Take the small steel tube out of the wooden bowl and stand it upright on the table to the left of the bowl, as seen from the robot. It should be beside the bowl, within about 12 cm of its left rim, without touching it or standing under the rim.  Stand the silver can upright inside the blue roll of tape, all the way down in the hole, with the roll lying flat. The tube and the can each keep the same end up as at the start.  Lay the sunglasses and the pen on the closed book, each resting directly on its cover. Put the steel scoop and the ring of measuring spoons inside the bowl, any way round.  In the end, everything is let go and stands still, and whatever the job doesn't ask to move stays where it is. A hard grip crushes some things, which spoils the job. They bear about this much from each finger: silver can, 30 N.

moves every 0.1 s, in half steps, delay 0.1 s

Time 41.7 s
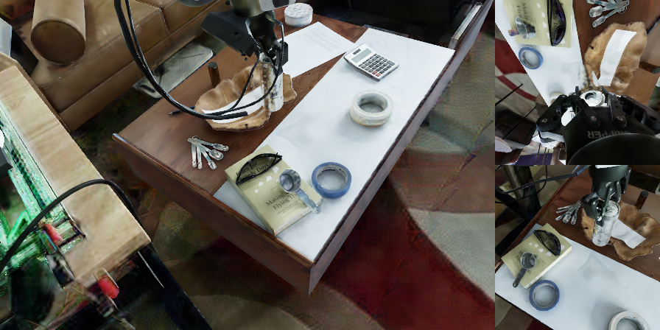C551 R506629419516598512440500580053e435477386

R587506361501526498500
R590506366503526497500
R592508368503526497500
R593512372504524499500
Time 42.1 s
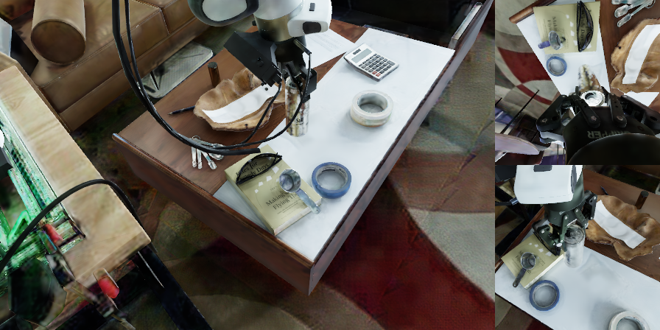C551 R519629396518598509452501588053e443478375

R590518376502524500500
R574534403502520501500
R560548424502516501500
R540560458502508501500
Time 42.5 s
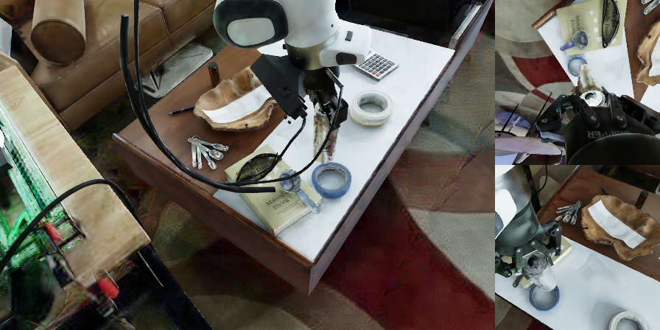C551 R531632377520598508463500593053e448482366

R526566480
R516550498
R512532507
R512514509
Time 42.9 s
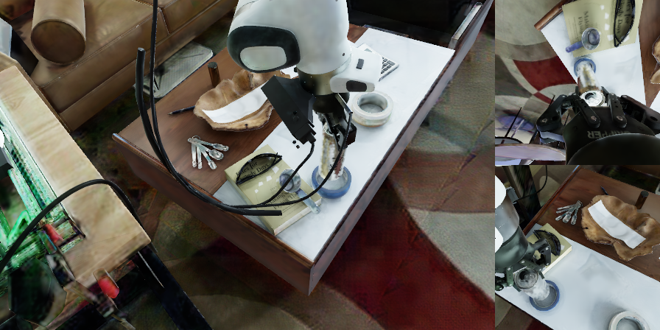C551 R533640374519598507464500593053e451489364

R512502507
R509498504
R507500503
hold
